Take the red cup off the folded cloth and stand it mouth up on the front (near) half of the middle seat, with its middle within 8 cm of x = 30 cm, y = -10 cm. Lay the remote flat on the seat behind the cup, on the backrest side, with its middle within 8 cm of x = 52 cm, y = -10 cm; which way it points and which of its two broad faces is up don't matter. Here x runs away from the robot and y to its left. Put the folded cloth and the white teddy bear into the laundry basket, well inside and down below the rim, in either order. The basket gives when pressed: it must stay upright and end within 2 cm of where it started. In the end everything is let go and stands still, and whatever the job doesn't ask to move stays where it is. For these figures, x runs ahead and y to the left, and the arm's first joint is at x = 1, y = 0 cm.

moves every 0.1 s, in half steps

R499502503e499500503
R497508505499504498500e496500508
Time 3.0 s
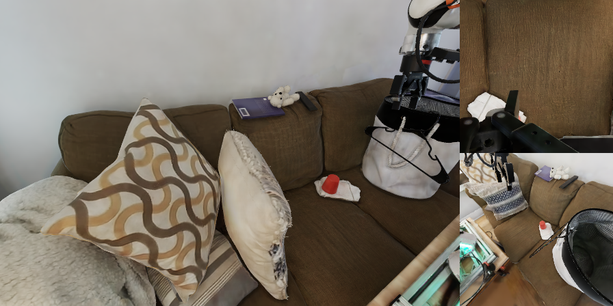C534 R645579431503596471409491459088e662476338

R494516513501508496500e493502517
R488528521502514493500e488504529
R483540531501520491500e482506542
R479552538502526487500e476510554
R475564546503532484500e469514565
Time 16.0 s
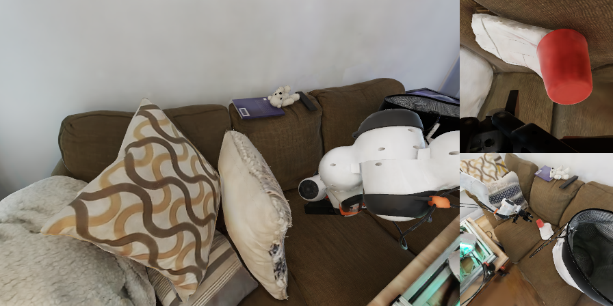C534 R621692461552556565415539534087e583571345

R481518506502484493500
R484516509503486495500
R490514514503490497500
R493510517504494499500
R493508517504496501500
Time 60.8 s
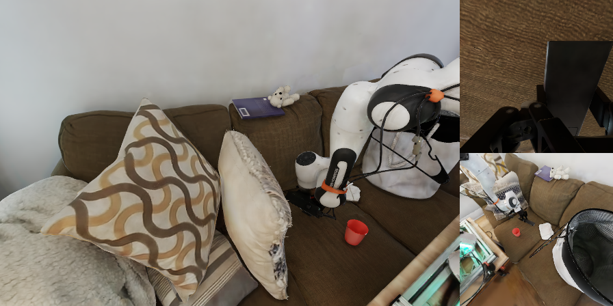C534 R606706440536592519433511573043e599546380

R496538514
R497536511
R497532511
R497530511
R497528511
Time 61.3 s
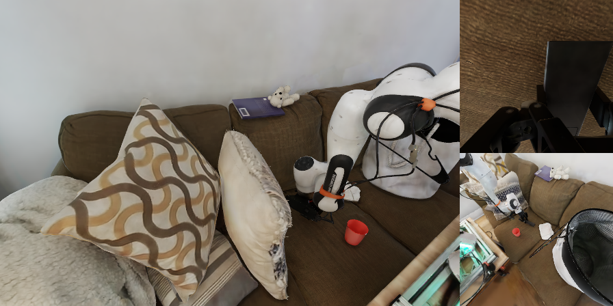C534 R606711441536591519433511573043e599551380

R497526511
R499524511
R499518511
R499514511
R499510511
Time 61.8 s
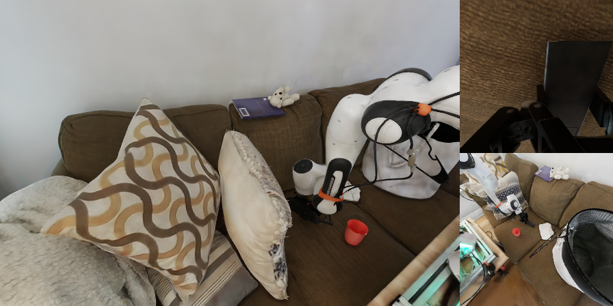C534 R605714441536591519433511573042e599554380

R499508511
R501506508
R501506508
R500504506
R502504506
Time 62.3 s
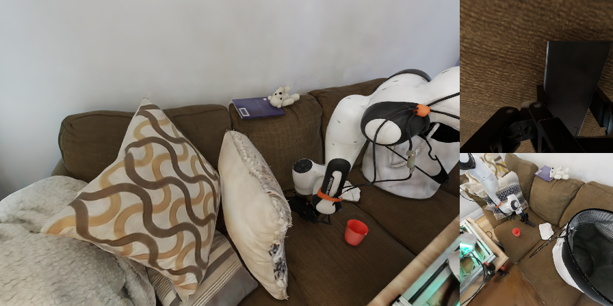C534 R605715442536591519434510574042e599554380

R501502504
R503502501
hold
hold
hold
R502500499499500498520
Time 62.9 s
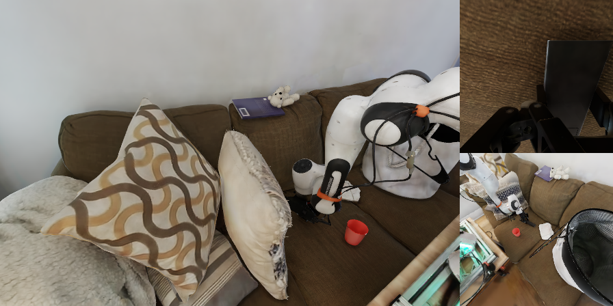C534 R605715442536591520434510575043e599555381

R502500499499500498520
R502500499499500498520
R501500497499500498512
hold
hold
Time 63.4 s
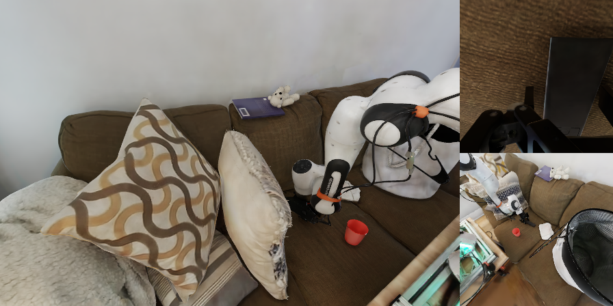C534 R605715442536591519434510575062e599555381

hold
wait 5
R495450497
R491402497501500502500
R506372511501512508500
R526356521502524512500
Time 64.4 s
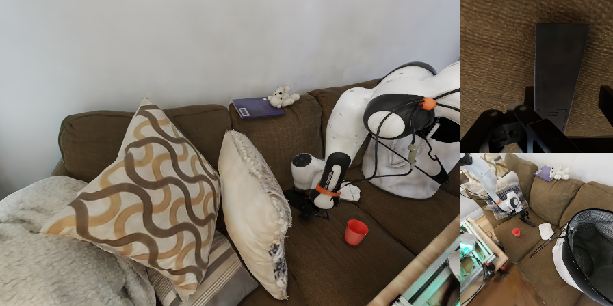C534 R603709444535592520435509575062e599550380

R553384533500536519500
R573420542499542523500
R563456526498532520500
R560478529499534521500
R553486533502536525500
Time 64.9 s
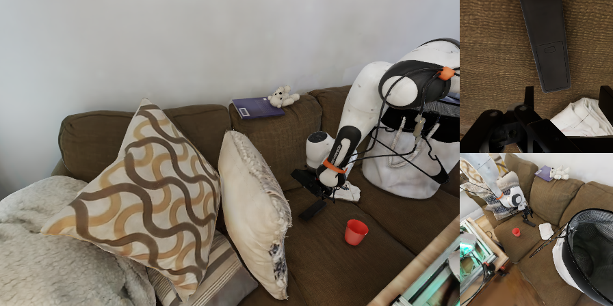C534 R614695454530595513454502589062e611536388

R531490525503528522500
R536486539506530525500
R541484548507536527500
R530484541506528523500
R538484551506530523500
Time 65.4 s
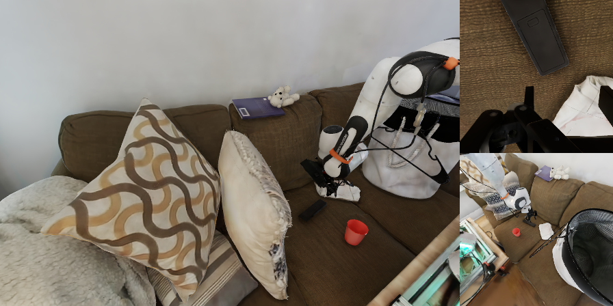C534 R623695460521597509474497596062e622535396

R542484558508536525500
R528486548507528521500
R533486550507528521500
R531486549507528521500
R531488549509528520500
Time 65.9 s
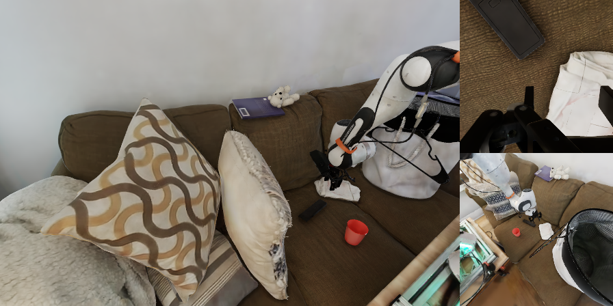C534 R630693468512599507492494599062e634535402

R523488537507520515500
R519490534506518513500
R514492529506516513500
R513492527506516513500
R515494527508514510500
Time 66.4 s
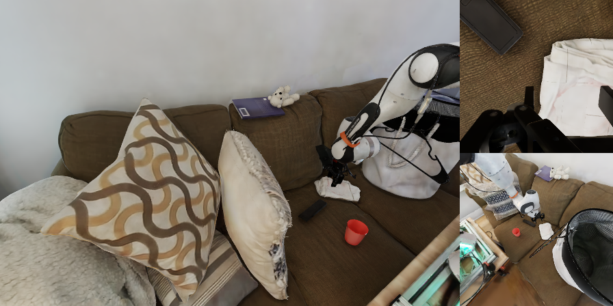C534 R634692473506600507505492600062e642535404

R516494524507512508500
R514496523507510508500
R512496523507510508500
R512498523507510508500
R511498522506508506500
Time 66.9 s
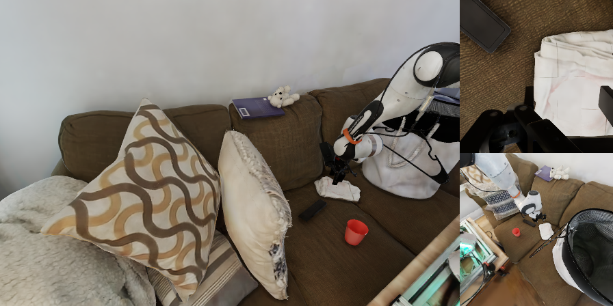C534 R637691476502600508512492599062e646535405

R507500516506506504500
R504502513505504503500
R501502510
R501502508
R502504508
R502504508
R502504508
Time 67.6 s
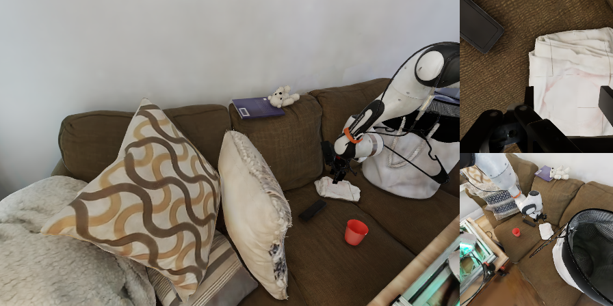C534 R638691478502600509514491599062e647535406

R501504504
hold
hold
hold
hold
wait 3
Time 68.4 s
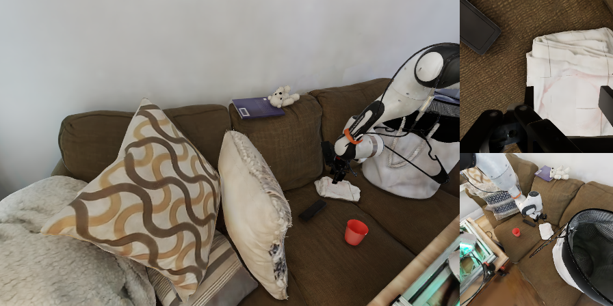C534 R638691478501599510514490598062e647536406

R501530502500500500489
R500558506500500500489
R499580509500500500493
R499574509
R497570511
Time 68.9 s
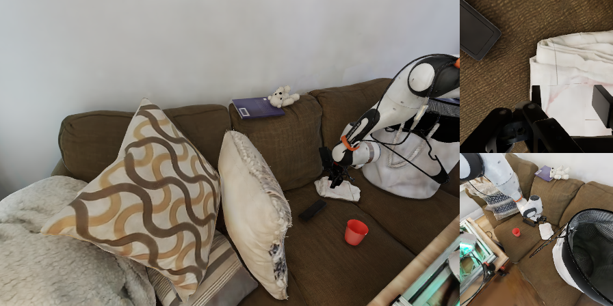C534 R638700478501600510514490599051e647543408

R496558514
R497550516
R497542516
R498536513
R497530511
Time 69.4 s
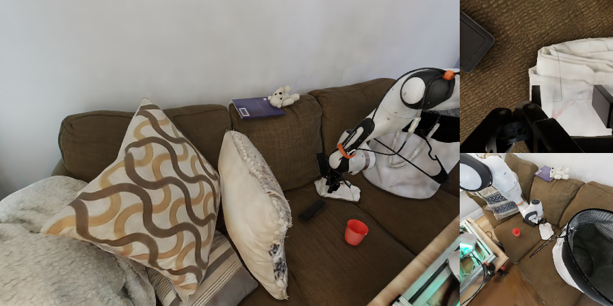C534 R638709479501599510514490598051e647552409

R499526511
R499522509
R499522509
R498522507
R499516504
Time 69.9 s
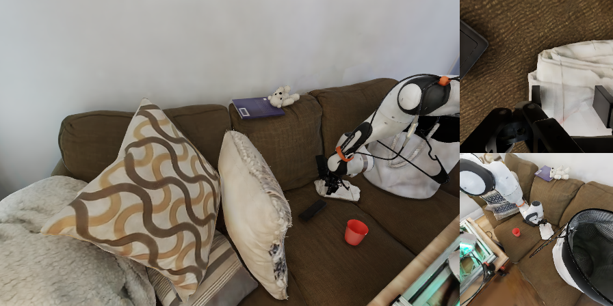C534 R637712480501599511514489598051e647556409

R499512504
R499508503
R501506502
R500504500
R500504500
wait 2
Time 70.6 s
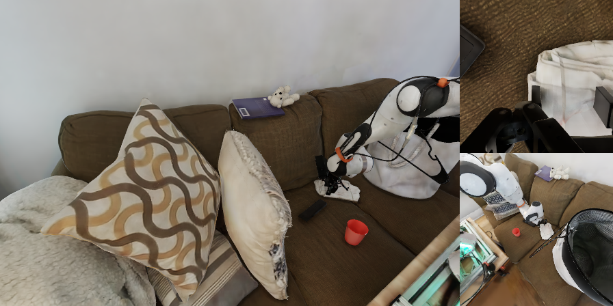C534 R637713480501599511514489598051e647557409

hold
hold
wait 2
R501502497498500501460
R501502497498500501460
R501502497498500501460
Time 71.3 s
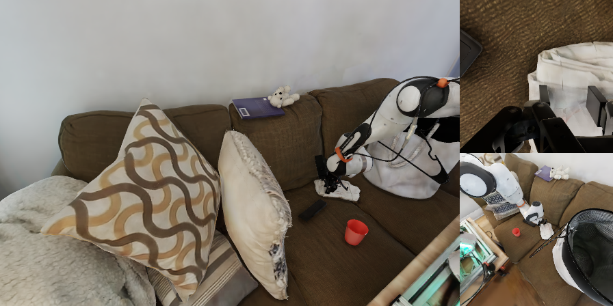C534 R637713481501599511515489598034e647557409

R503502495497500499462
R503506489497500499471
R503508482496498499480
R503508482496498499483
R503508482496498499483
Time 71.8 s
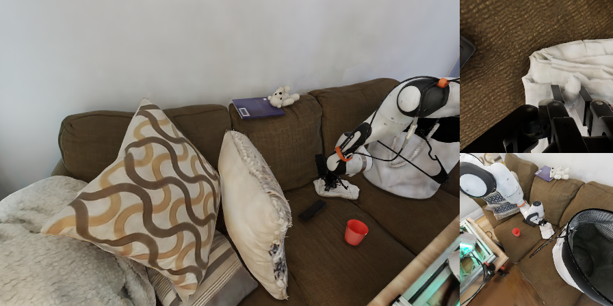C534 R637713482500599512515488598017e647557409

R503508482496498499483
R503508482
R503508482
R503508482
R503508482
R501466483
R501424483
R499382485496500499490
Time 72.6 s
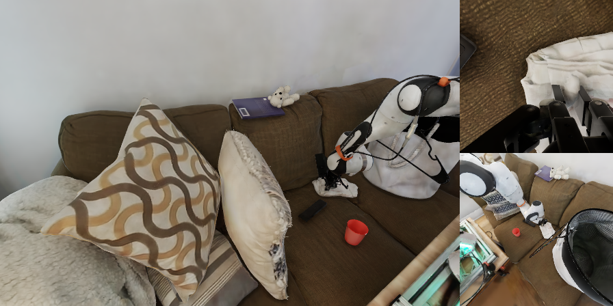C534 R637711482500599512515488598013e648555409

R497348490496502499485
R494324494496504501489
R498358488496504501490
R497358484496506501490
R496358482496506501490
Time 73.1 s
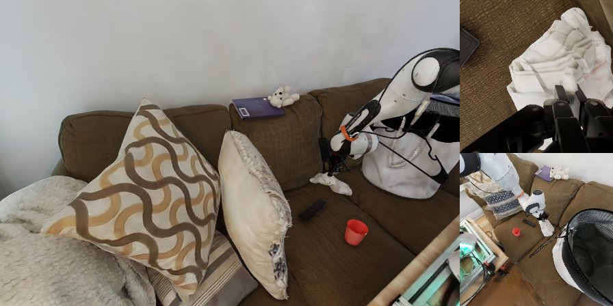C534 R636690485500599511516489598010e648537406

R494346487496508501490
R491332490497510503490
R491324492497510503490
R491322490497510503490
R492324490497510503490
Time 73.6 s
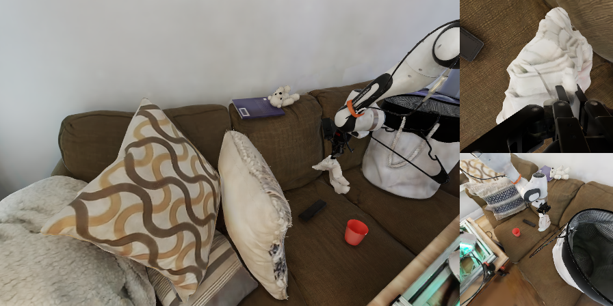C534 R634668489499600510520491598010e649522401

R496368482497508503490
R499414477498506501490
R502454474
R502476474
R503480478
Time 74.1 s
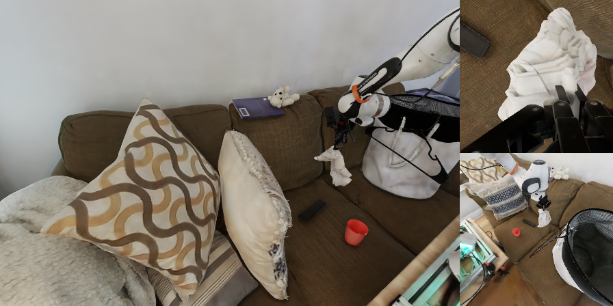C534 R633654488499600508522493597010e649513396

R501476483
R501474489
R500476494
R499484496
R499494498
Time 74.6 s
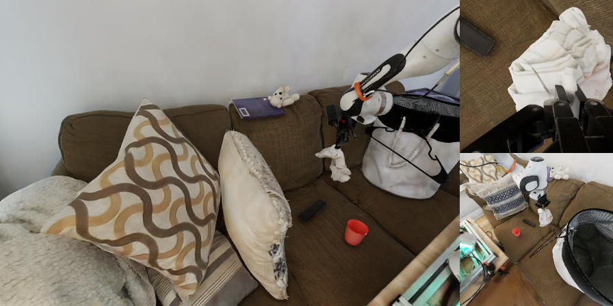C534 R633651486499600508524492597010e650510394

hold
R503506501
R504506505
R502504508
R501504508
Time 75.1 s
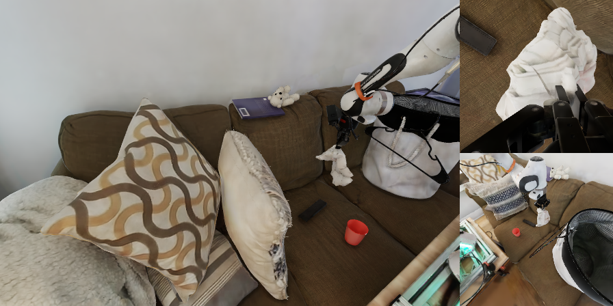C534 R633651486499600508524493597010e649510394

R498504507
R498504507
R498504507
R500504506
R500504506
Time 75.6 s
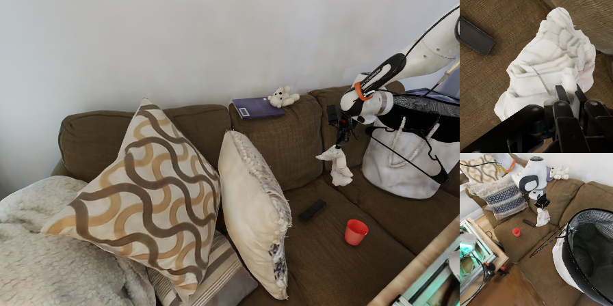C534 R633651486499600508524492597010e649509393

R505460515504502501490
R511414526507506502490
R516370535509508503490
R519340534511510503490
R520330523508512504490
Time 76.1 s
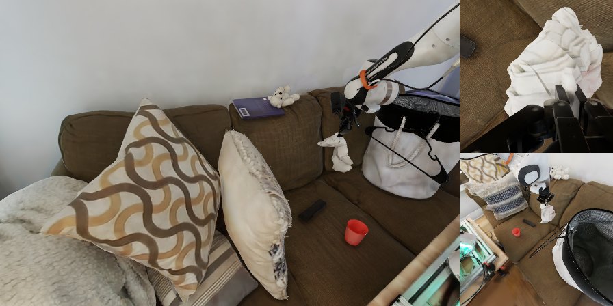C534 R635638493498599516527485595009e650505390

R521330514505512503491
R521336508505512503491
R521340508505512503490
R522344510505512503491
R523346512503512503491
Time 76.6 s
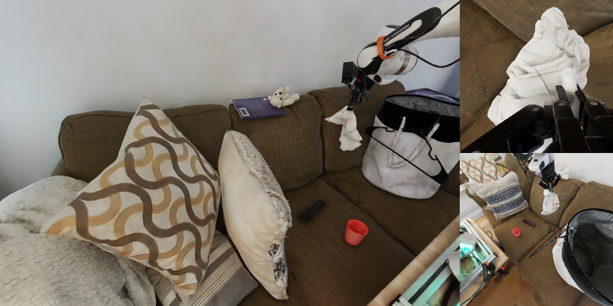C534 R639605501497597525534477591009e653493378

R521346514503512503490
R520346517505512503490
R523346518505512503491
R525348517505512503491
R538352519504514501491
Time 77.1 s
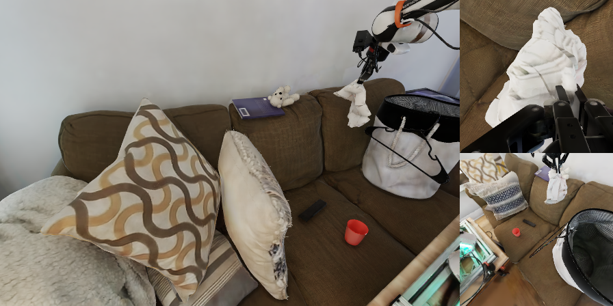C534 R643577507497594533541471587009e655488371

R550354519504516501491
R572366521504518501491
R588376519504520501491
R595404515503518501491
R596428511498518501491
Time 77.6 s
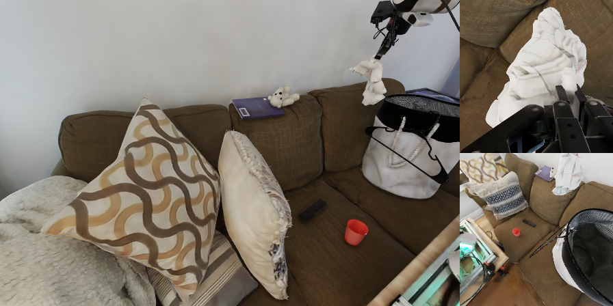C534 R655555512500592539549466580009e658485367

R592444506498516501491
R564464502496512501491
R566474502496512501491
R572478502496512501491
R588478505496514501491
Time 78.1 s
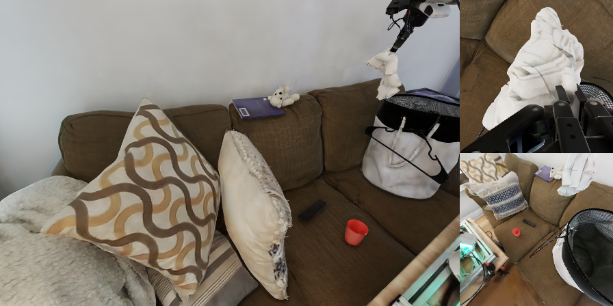C534 R671547514503591541557465574009e660485367

R573484504496512501491
R577488504496510501491
R580494506496510501491
R590494506496512501491
R575496505496508501491
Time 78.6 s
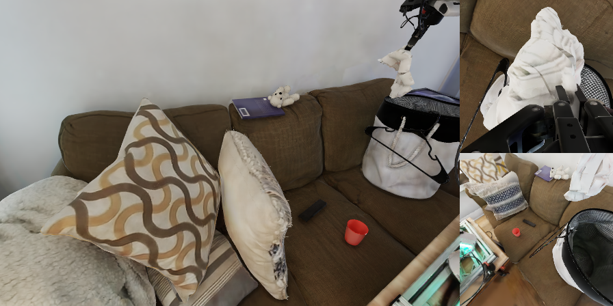C534 R685545515506591542563464569009e663486369

R577496504496508499491
R582494505496508499491
R592494506496510501491
R573494504494506502491
R577496504494508502491
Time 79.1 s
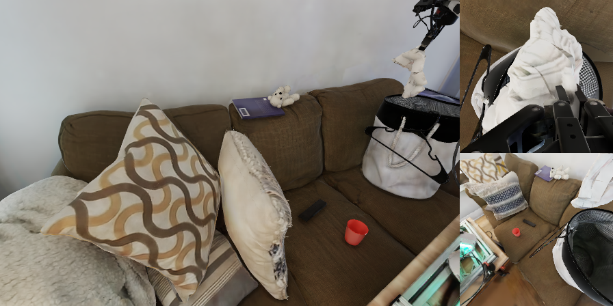C534 R700544515509590542568464564009e666488371

R582494505496508499491
R593494507496510499491
R575496505496506499491
R580500506494508502491
R582502507494508502491
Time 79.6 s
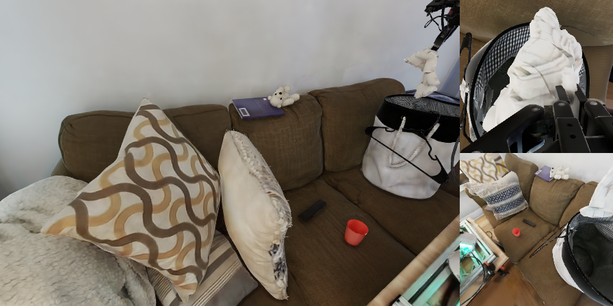C534 R713543516512590542572463559009e669490374

R595502507494510502491
R577502504496506501491
R575518503492506502491e519536540
R574534501490506503491e521540544
R580546501488508502491
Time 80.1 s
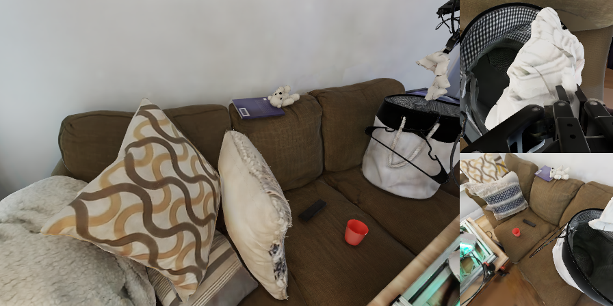C534 R727545516513591540576465555009e672494379

R561536501490504501491
R548550499488502502491
R541564495487502504491
R539578491483502506491
R533562491487500504491
